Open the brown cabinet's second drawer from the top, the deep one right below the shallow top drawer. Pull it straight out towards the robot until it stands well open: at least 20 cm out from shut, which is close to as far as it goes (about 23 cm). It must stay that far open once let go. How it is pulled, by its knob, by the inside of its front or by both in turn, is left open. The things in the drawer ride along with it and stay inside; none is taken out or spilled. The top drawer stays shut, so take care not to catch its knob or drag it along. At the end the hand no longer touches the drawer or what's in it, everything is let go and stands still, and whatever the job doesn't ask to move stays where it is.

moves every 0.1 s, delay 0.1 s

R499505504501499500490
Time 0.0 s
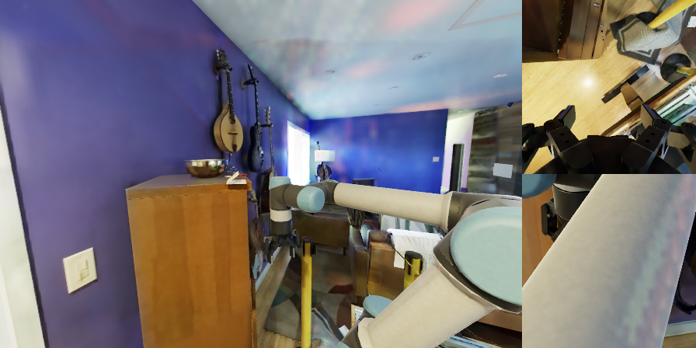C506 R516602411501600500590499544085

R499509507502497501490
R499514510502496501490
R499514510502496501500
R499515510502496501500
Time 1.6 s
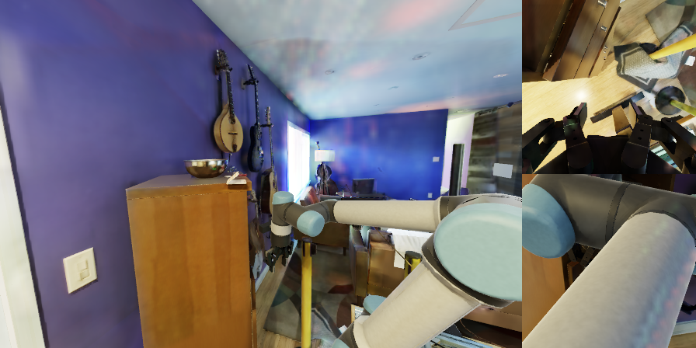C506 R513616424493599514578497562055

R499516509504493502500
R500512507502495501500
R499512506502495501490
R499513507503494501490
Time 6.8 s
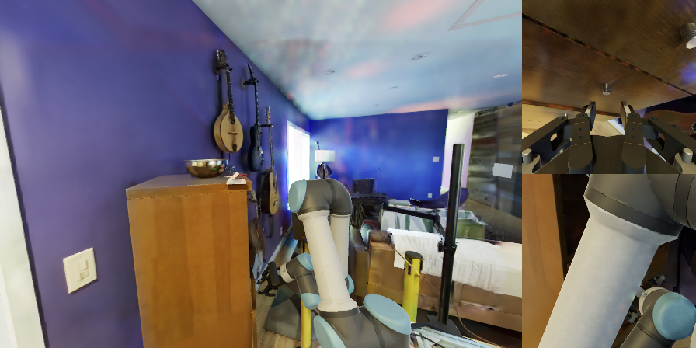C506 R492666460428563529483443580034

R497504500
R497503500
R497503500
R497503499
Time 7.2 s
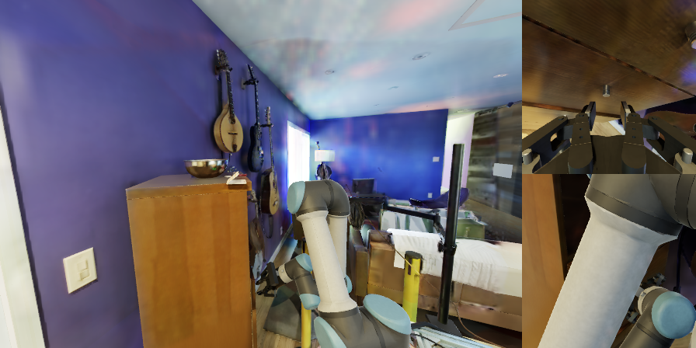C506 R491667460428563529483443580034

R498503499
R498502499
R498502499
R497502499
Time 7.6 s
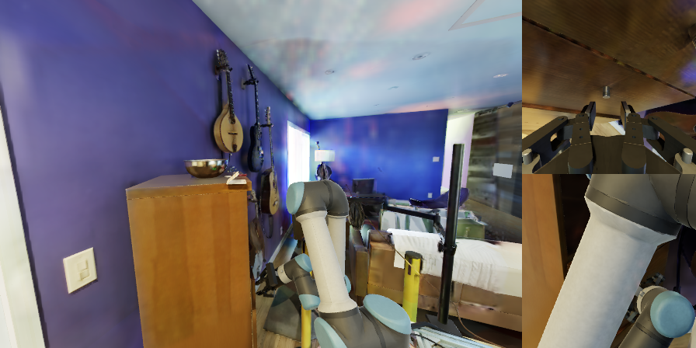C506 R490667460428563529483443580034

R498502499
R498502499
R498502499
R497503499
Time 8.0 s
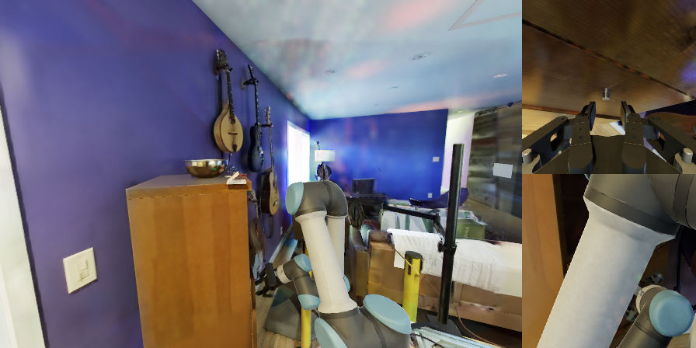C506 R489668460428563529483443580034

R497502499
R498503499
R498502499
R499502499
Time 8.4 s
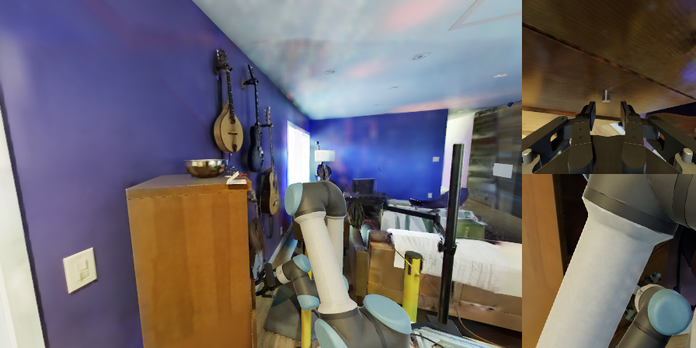C506 R488668460428563529483443580034

hold
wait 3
R499502499500500500491
R498503499500500500491
R497503499500500500491
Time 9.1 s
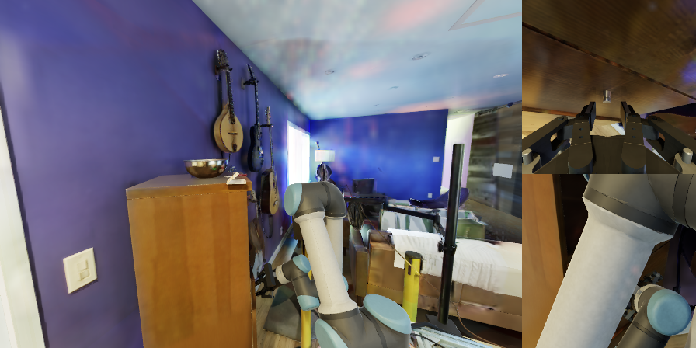C506 R488669460428563529483443580030

R497503499
R497502499
R498502500
R499501500500500500493
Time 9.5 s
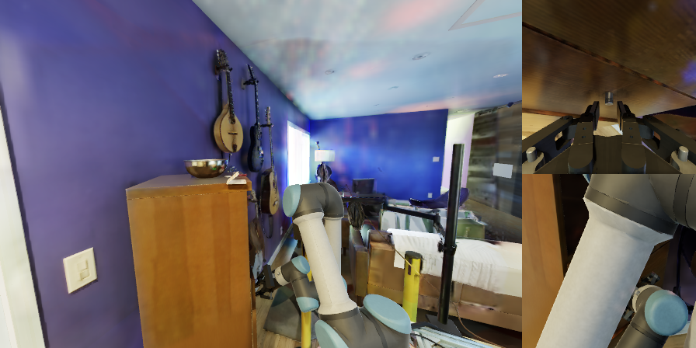C506 R487670460428563529483443580025

R498501501500500500493
R498501501500500500493
R497502501
R498502500
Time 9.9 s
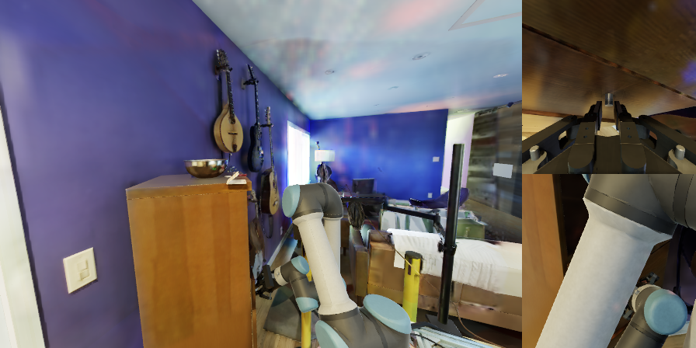C506 R486670460428563529483443580018

R497501501
R498501501
R498501501
R499501500
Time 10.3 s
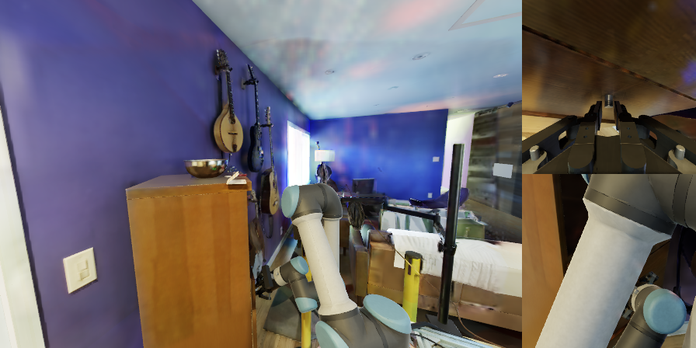C506 R485670460428563529483443580018

R498501501
R498501501
R498501501500500500495
R500500500500500500495
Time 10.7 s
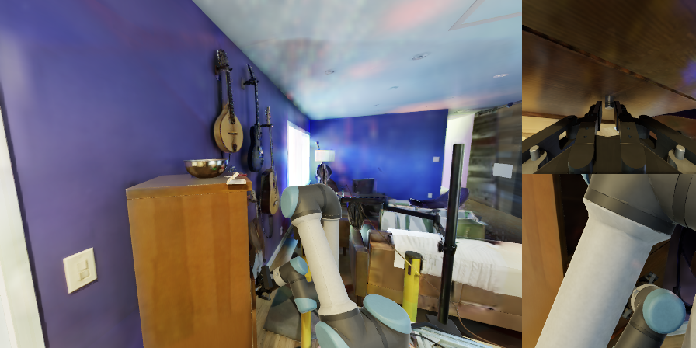C506 R485671460428563529483443580018

R500500500500500500495
hold
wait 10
R500501499500500500495
R500501499500500500495
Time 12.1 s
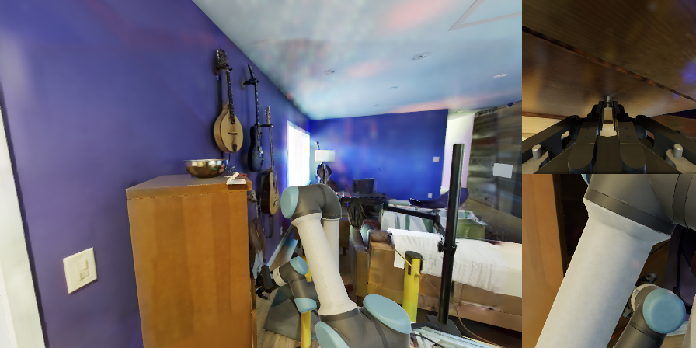C506 R485671461428563530483443580013

R500501499500500500495
hold
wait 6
R505501500499500500488
R510500502
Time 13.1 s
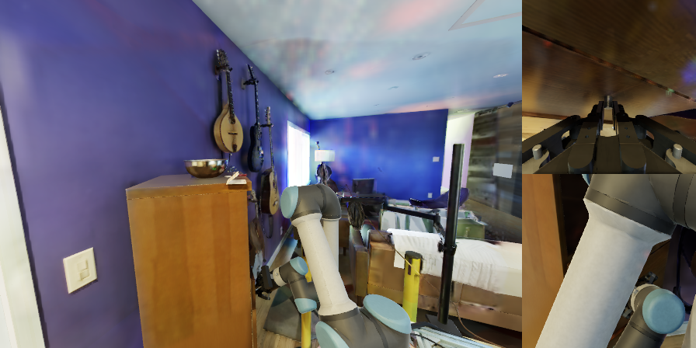C506 R485671461428563530483443580012

R515500503
R516501503
R517501503
R517500503
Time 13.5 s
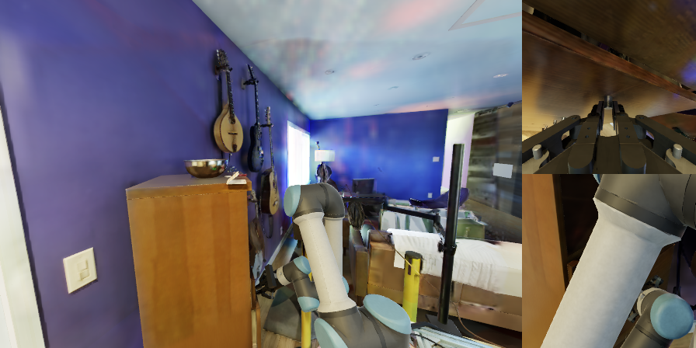C506 R490671462428563529483443580012

R512501502
R512501502
R513501502
R518501503
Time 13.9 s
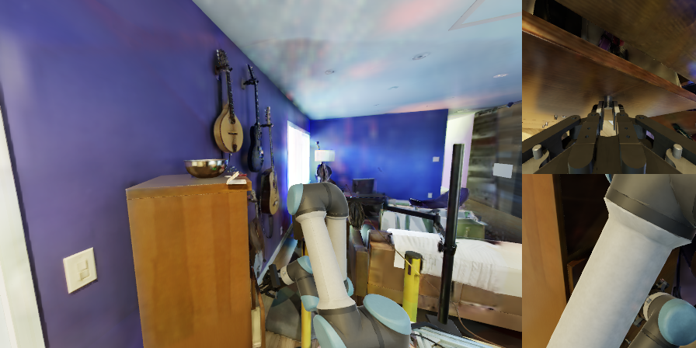C506 R494671463428563529483443580012

R518501503
R518501503
R514501503
R514501503
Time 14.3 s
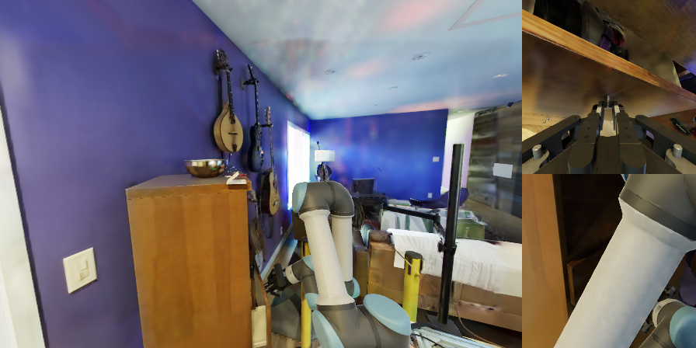C506 R500671464428563529483443580012

R515501503
R518501503
R518501503
R518501503
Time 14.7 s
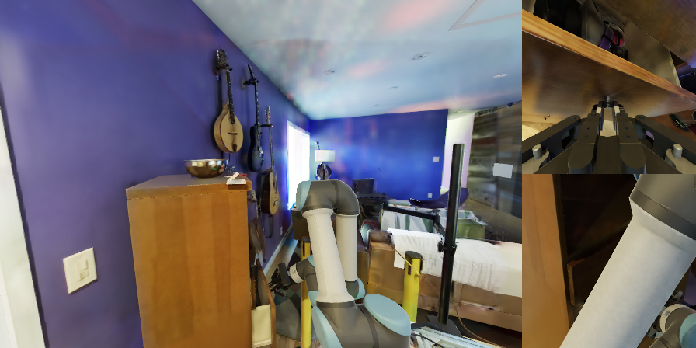C506 R505671465428563529483443580012

R515501503
R515501503
R515501503
R518501503
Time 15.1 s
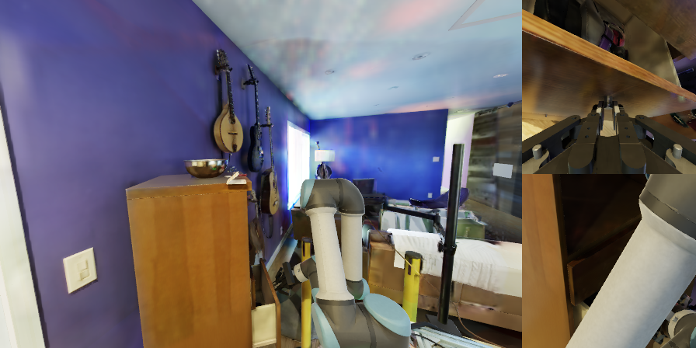C506 R510671466428563529483443580012

R517501503
R518501503
R514501503
R515501503
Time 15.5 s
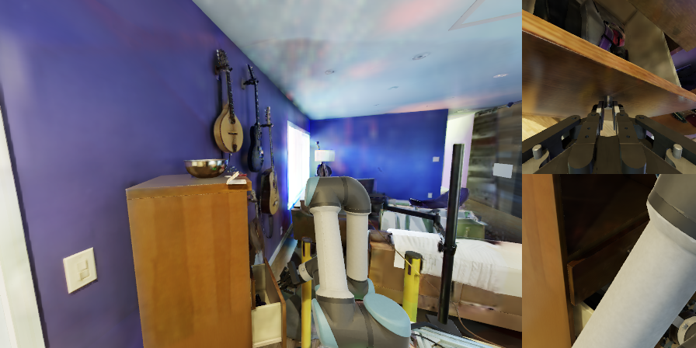C506 R516671467428563529483443580012

R515501503
R518501503
R518502503
R518502503
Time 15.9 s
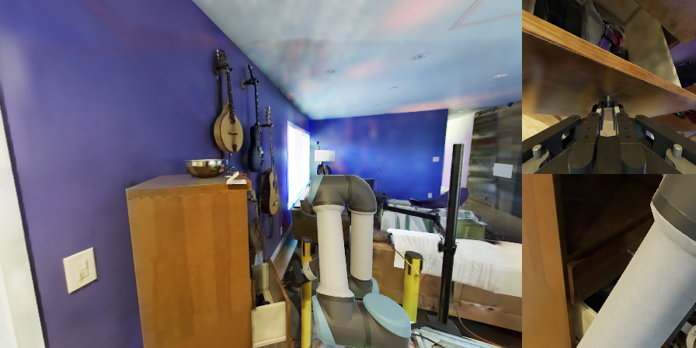C506 R521670468428563529483443580012

R515502503
R514502502
R513502502
R514502502
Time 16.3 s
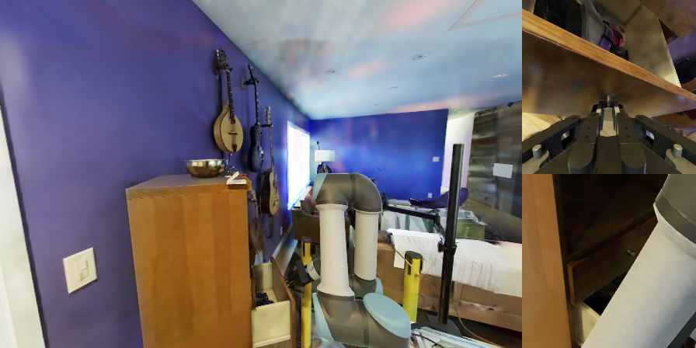C506 R526670470427562529483443580012

R513502502
R512502502
R510502502
R509502501
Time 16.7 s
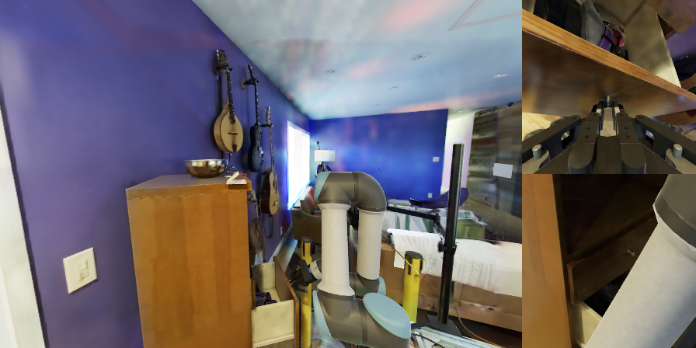C506 R530670470428562529483443580012

R509502501
R509502501
R507502501
R506502501
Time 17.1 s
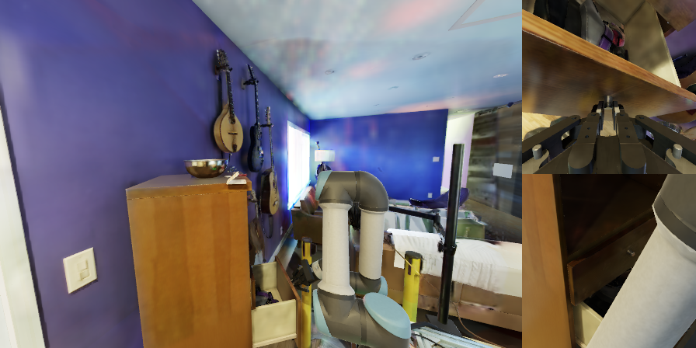C506 R532670471428562529483443580012

R506502500
R507502501
R506502501
R505502500
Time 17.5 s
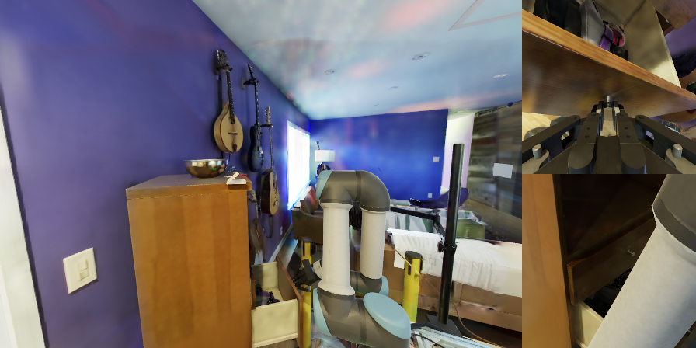C506 R534670471428562529483443580012

R505502500
R505502500
R505502500
R505502500
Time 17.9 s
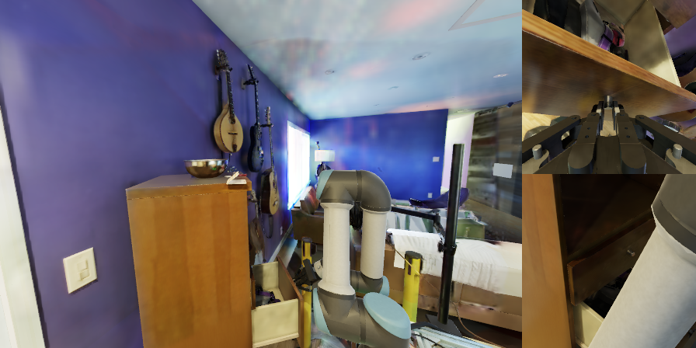C506 R535670471428562529483443580012

R505502500
R505502500
R505502500
R505502500
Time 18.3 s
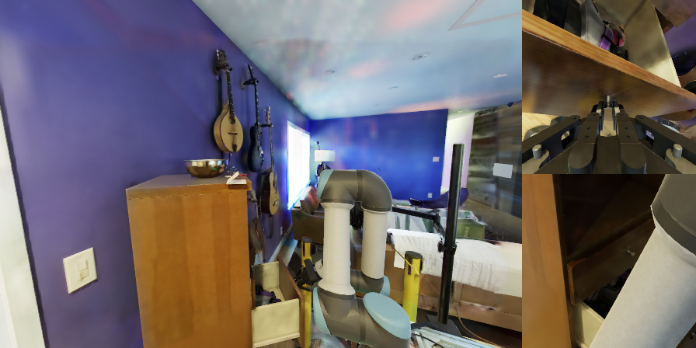C506 R536670472428562529483443580012

R504502500
R504502500
R504502500
R504502500
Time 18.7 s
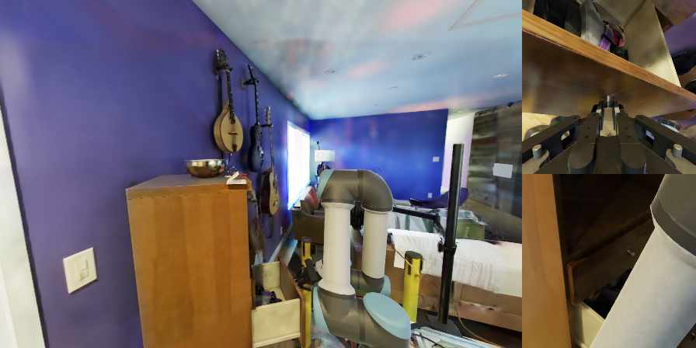C506 R537670472428562529483443580012

R503502500
R502502500
R502502500
R502502500
R502502500
R502502500
R502502500
R503502500500500499518
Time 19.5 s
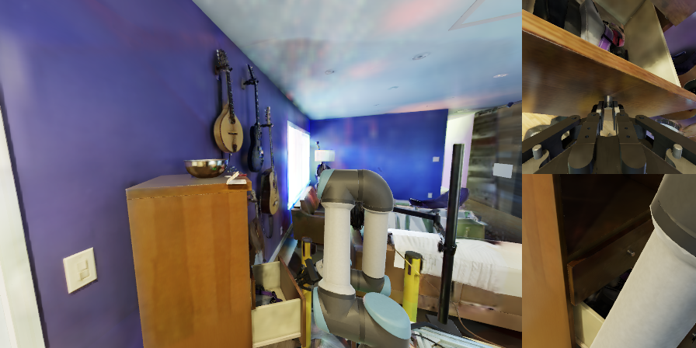C506 R537670472428562529483443580012

R503502500500500499518
R507498498500500499533
R510493496499500500525
R515481495500500500535
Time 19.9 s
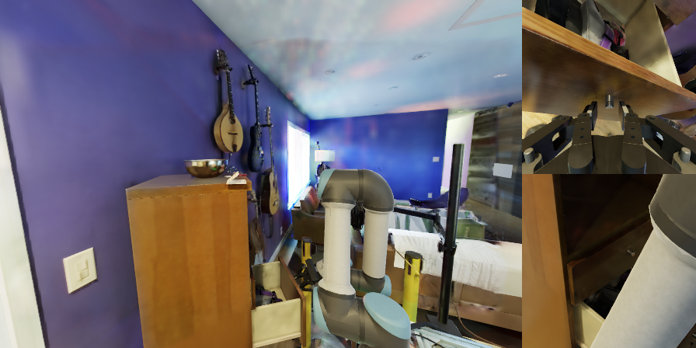C506 R538670471428563529483443580036

R517473495500500500523
R515462495501501499540
R513456496501501499528
R508454498501500499521
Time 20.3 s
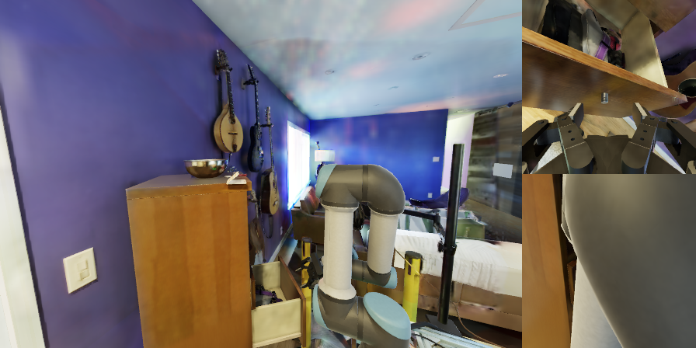C506 R543660469428563529483444581069

R506457500501500500511
R502474501
R502488502
R501499502
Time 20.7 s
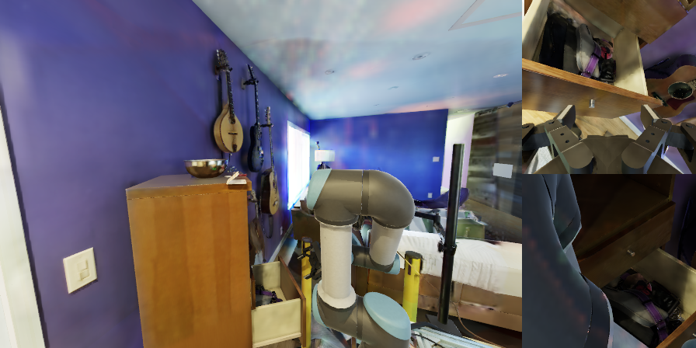C506 R545647468428563529483443581085

R501499502
R501499501
R501499501
hold
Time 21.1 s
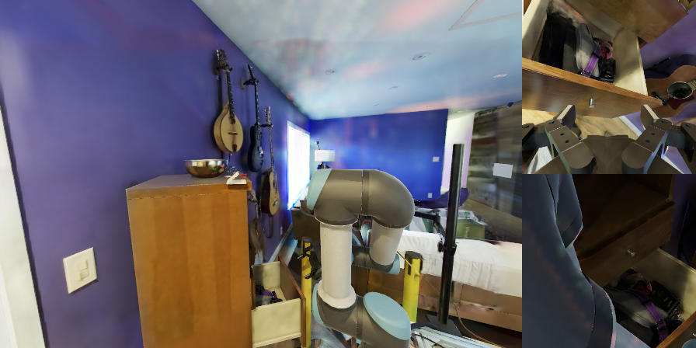C506 R545647469428563530483443581085

hold
hold
hold
hold
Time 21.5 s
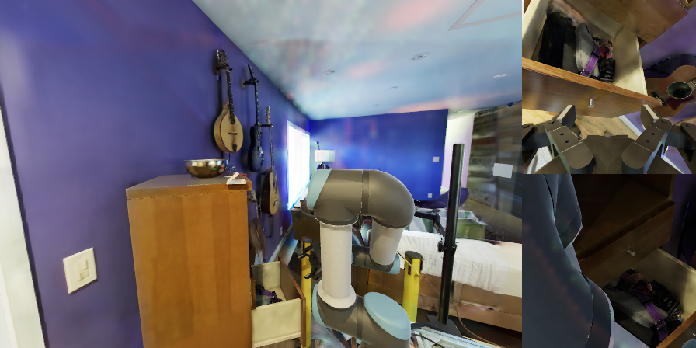C506 R545647469428563530483443580085

hold
hold
hold
hold
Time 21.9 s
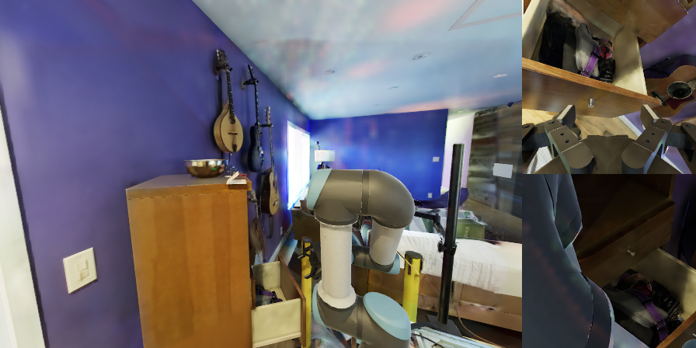C506 R545647469428563530483443580085

hold
hold
hold
hold
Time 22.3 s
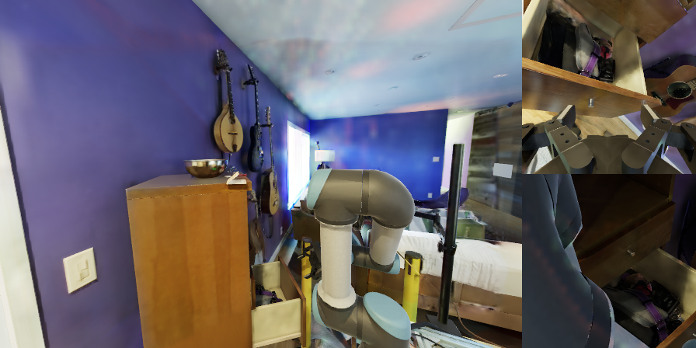C506 R545647469428563530483443580085

done
